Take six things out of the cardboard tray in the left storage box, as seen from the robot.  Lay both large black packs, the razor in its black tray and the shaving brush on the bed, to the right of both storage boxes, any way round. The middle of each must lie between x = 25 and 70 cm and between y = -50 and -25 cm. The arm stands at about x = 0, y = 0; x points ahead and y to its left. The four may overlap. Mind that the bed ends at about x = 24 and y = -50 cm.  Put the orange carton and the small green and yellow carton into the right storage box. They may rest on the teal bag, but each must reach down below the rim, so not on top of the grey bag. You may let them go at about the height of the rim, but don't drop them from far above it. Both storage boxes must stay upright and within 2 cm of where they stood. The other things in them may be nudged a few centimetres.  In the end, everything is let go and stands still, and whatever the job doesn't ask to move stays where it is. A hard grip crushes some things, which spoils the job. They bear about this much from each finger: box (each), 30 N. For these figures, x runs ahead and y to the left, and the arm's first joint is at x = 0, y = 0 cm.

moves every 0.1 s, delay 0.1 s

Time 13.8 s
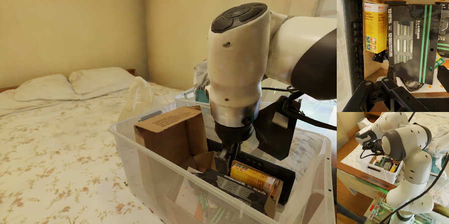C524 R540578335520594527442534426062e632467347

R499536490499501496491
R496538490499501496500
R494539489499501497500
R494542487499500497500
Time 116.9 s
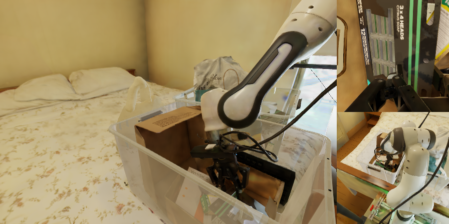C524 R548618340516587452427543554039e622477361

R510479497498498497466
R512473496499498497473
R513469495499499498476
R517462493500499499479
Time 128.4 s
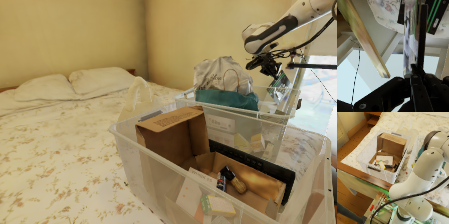C524 R663559494562578488463542583003e649476389

R507534489499503503497
R506539490498504504497
R506546490496505506497
R505551491494506509497
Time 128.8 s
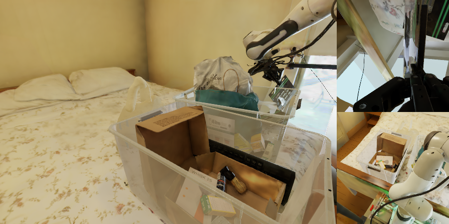C524 R667567490562577483468544584003e649477390

R503540495495505508497
R501537497494505510497
R498533499494504511497
R496531501493504512497
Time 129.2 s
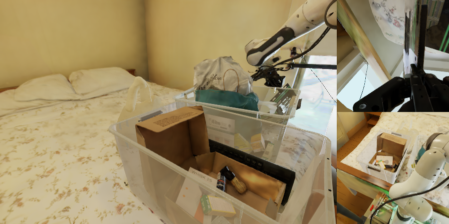C524 R670577486558577474473548583003e649480394

R495524503494502511497
R494522502493501511497
R493519501493501511497
R492517499492501511497
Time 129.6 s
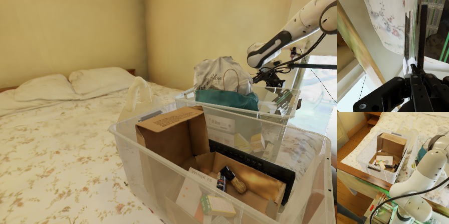C524 R671583486552580469473550582003e649483397

R492516499492502510497
R492516499493502510497
R492516500493501510497
R492516499493501511497
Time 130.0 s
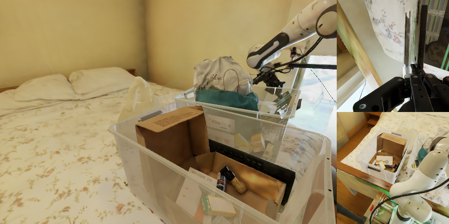C524 R671587485547580463473553581003e650486400

R492513500494501510497
R492510501496500508497
R492507501497500507497
R491506501497499506497
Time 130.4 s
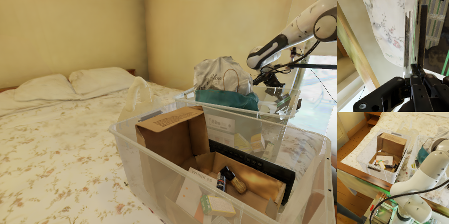C524 R671589485544580459473555579003e651488402

R491505500497499506497
R492505501498499506497
R495505501498499505497
R498503501499500504497
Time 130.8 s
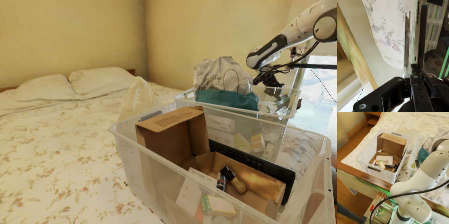C524 R669590485541581458471555578003e651489403

hold
hold
hold
hold
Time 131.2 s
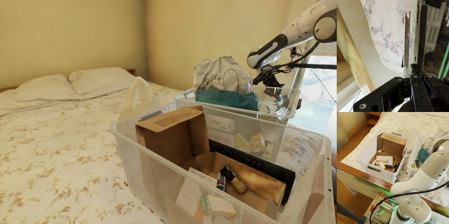C524 R669590485539582458469555578003e652490403

hold
hold
hold
hold
R500499499500500499540
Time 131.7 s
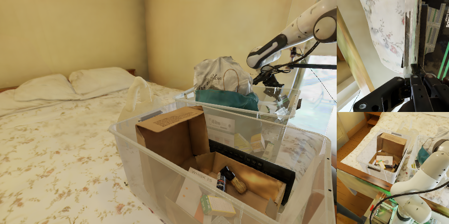C524 R669590485539582458469555578003e652490403

R500499499500500499540
R500500499500500499540
R500500500500500499540
R501500500500500499534
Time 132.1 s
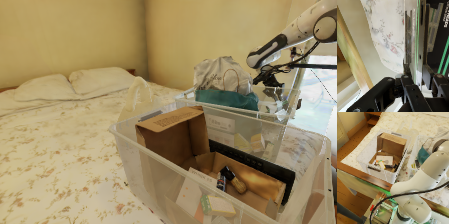C524 R669590485539582458469555578029e652490403

R501500500501500499525
R501500500501500499516
R502500500501500499507
hold
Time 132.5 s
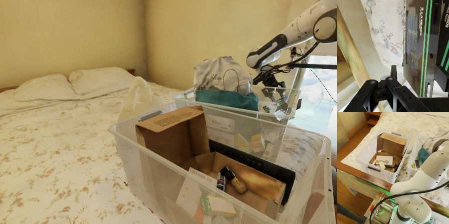C524 R668590485539582458469555577059e652490403

R502500500
hold
hold
hold
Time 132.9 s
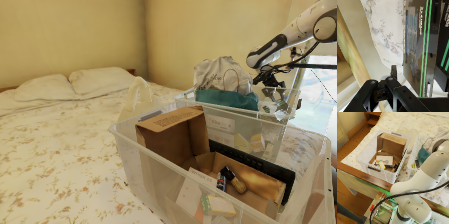C524 R668590485539582458469555578059e652490403

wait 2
R498507508501499501500
R495512516503499501500
R492520522504499502500
R490526525505499503500
R490531525505499504500
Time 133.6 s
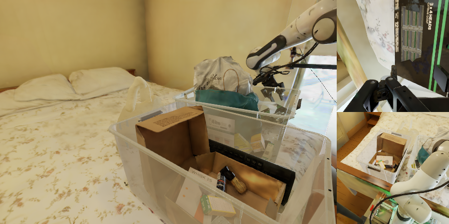C524 R668593487540583460468553579059e651491404

R490531523505499505500
R491528520505500505500
R489520520504501506500
R488512519504501506500
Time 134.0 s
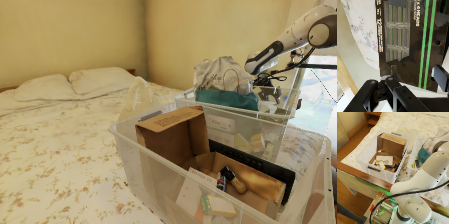C524 R667600492540585465466549580059e650494406

R488507519504501506500
R488505518503501506500
R488505517503501505500
R488506517502501505500
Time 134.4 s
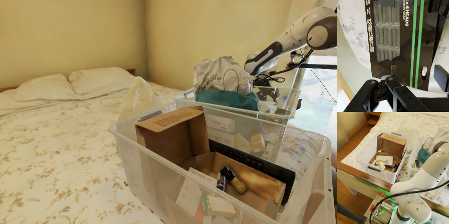C524 R666601496539587469465545582059e650495407

R488507517502501505500
R489508515502501505500
R490508512501501505500
R492507510501502505500
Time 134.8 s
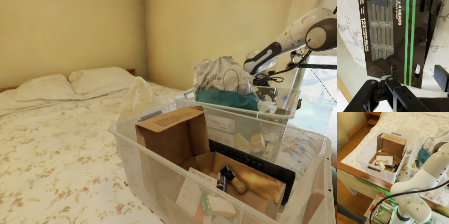C524 R665601498538588471464543583059e650496407

R492506508501502505500
R493506508501502505500
R493506507500502505500
R494505506500501504500
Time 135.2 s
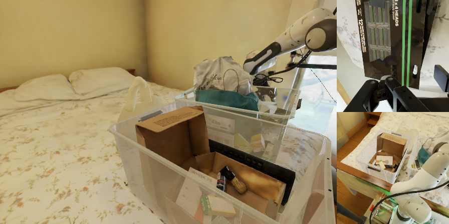C524 R664601499537588471464542583059e650497408

R496504505
R498502502
hold
hold
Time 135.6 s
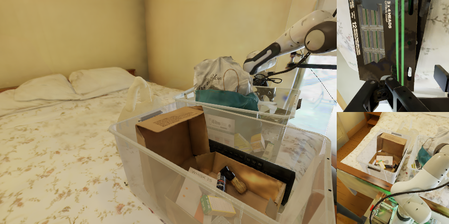C524 R663603501534590471464541584059e651498409

R500498498
R500498498
R501498498
R501498497
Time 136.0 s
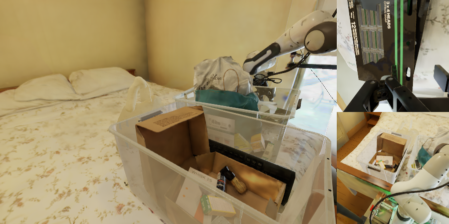C524 R662603501534590471463541584059e651498409

R501499497
R501499497
R501499497
R501485492502500500500
R501472487505499500500
R499459482509497500500
R497450479512494500500
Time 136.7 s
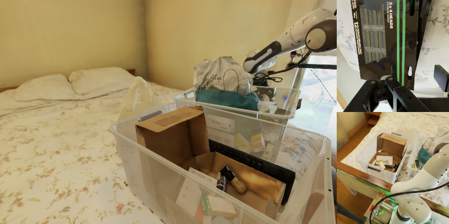C524 R662600500533590472463540584059e651495407

R493446474513492500500
R491446470512490500500
R487447465511488500500
R485448463511486501500
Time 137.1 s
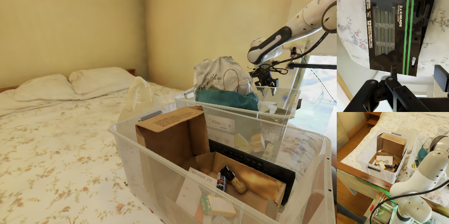C524 R658584497533593483456531584059e652481396

R481449460509484501500
R478448458508482502500
R475448455507480502500
R472449454506479503500
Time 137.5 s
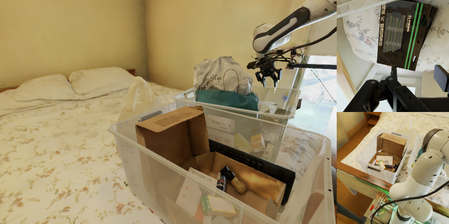C524 R651568488533594494444525579059e656469380

R469451451504477503500
R468452449502477502500
R469454446500476501500
R469456445499476500500
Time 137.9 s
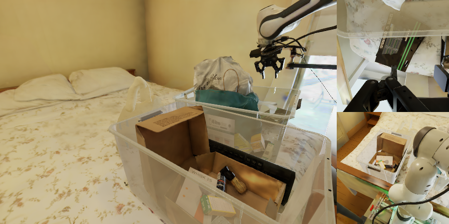C524 R640552476529596503428520566059e662461364

R469459444499476500500
R469462444498476500500
R473469448498478499500
R476476453498480499500
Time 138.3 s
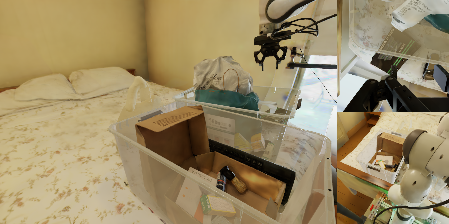C524 R628538461526596507414520547059e668457353

R478482457498482499500
R487491469499487499500
R486494469499487499500
R483495467498486500500
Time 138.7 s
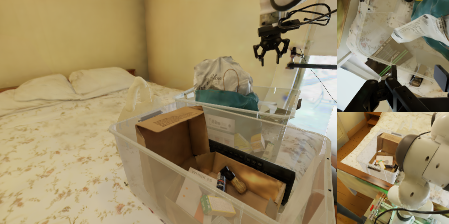C524 R620531450525596509407521532059e672457346

R478493462497484500500
R483495469498488500500
R482496467498487500500
R481499464497486501500
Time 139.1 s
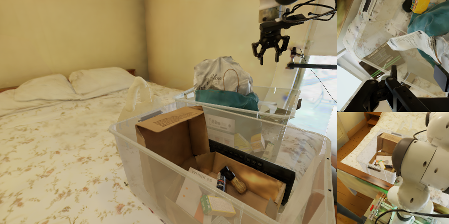C524 R613528442524597510404522518059e673456343

R477499460496484501500
R484501468497488500500
R483502468498487500500
R481505466497486500500
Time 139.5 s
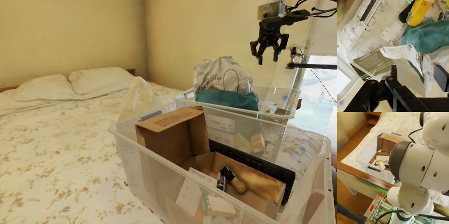C524 R606526432522597509403522504059e675456340

R477506461497484500500
R475508458497483500500
R475510457497482500500
R476512457497482500500
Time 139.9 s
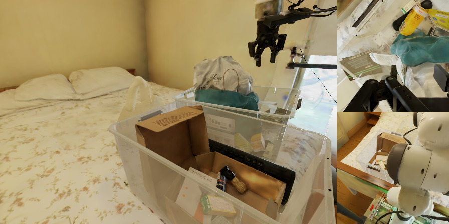C524 R598527422521597509403522487059e676457339

R485510469498488500500
R485512471498488501500
R483515470497486501500
R479518465497484501500
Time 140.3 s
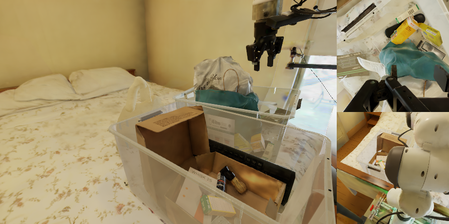C524 R591529412520598508406522472059e676457338

R483515473499488501500
R480518473499488502500
R478520473499486502500
R474524470499484503500
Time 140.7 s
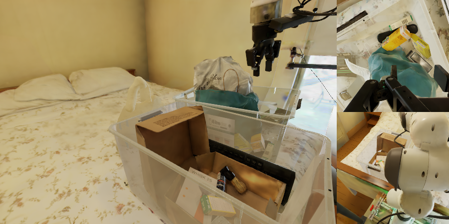C524 R586532403520598507411521459059e676457337

R478521476500488502500
R477524476499488502500
R475526475499486502500
R472529472498484502500
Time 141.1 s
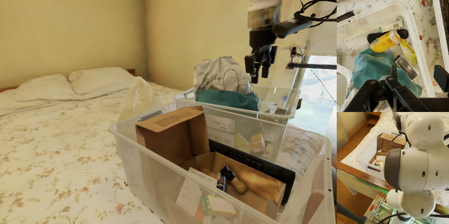C524 R580537394518598508418520447059e675457337

R477525477499488502500
R476525476499488502500
R475526475499486503500
R472529471498484503500
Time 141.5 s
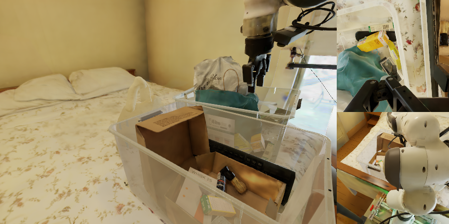C524 R573543386517598508426518436059e672456338

R478525477499488502500
R478526476499487502500
R476528475499486503500
R474531471498484503500
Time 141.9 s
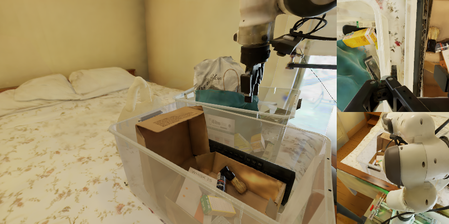C524 R567548378515598508435516425059e669456339

R480526478499488502500
R479527477499488502500
R477528475499486503500
R474531471499484503500
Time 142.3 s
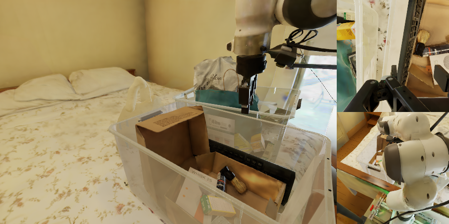C524 R561555371514599508446514417059e665457340

R481526477499488503500
R481528476499487502500
R479529476499486503500
R476532472499484503500
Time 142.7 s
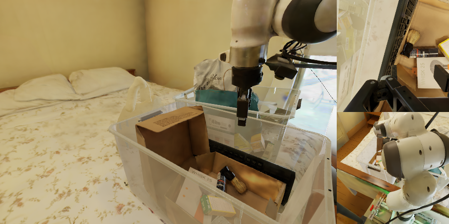C524 R556561363512599508458512410059e660457340

R475535468499482503500
R475537467499481503500
R474537468499481503500
R481528479500486503500
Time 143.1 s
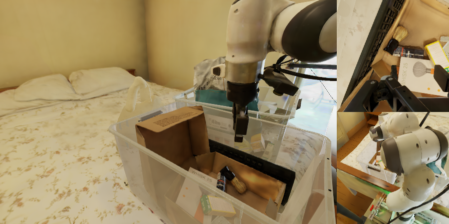C524 R549570354509599507474509404059e654458341

R480527480501486503500
R477527479501484504500
R474528476502482504500
R479523482502486504500
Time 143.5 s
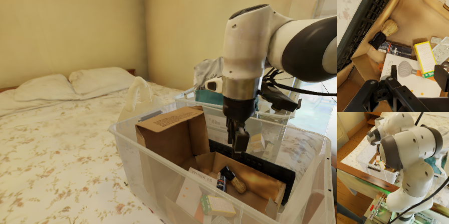C524 R544577346507600506488507401059e648460342

R480521483502487504500
R481519486502487504500
R482518487502488504500
R485514490502491503500
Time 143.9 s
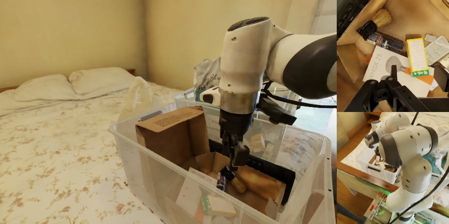C524 R540582341505600506500506400059e644461342

R486513491502492503500
R487512492502492503500
R487511492502492504500
R488511492502493504500
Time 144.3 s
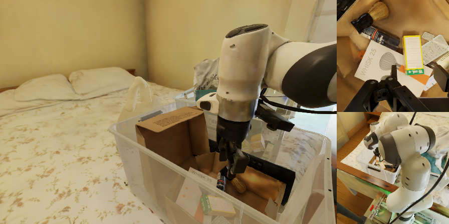C524 R538585338504600506507506400059e641463342

R489511492503493503500
R489510492503493503500
R488510492502493503500
R489509494502495503500
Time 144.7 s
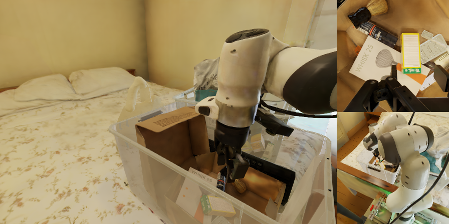C524 R537587336503600507511507401059e639463342

R491507496502496503500
R492506498502497503500
R493505498502497503500
R494504498502497503500
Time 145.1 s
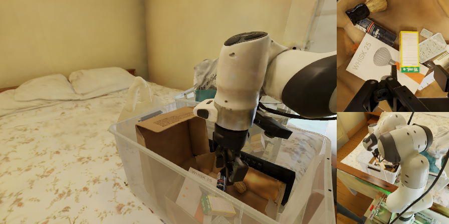C524 R536588335503600507513507401059e637464342

R494504498502497503500
R496504498501498503500
R498503499
hold
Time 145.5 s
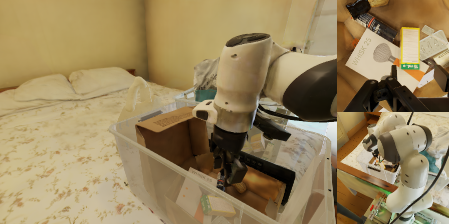C524 R534589335500600508516508402059e637464342

R502501501
R503500501
R503500501
R502499501
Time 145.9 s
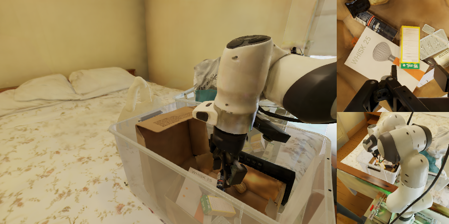C524 R534590334499600508516508402059e637464342

R502498501
R501498501
R501498501
R501498501
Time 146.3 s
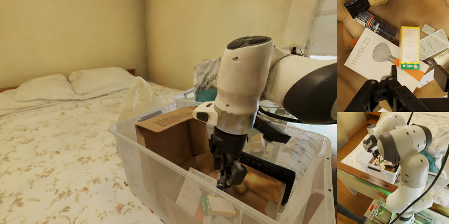C524 R534590334499600508515508402059e637464342

R503512500501501498500
R505528500502503497500
R506542498502504496500
R502537497501503496500
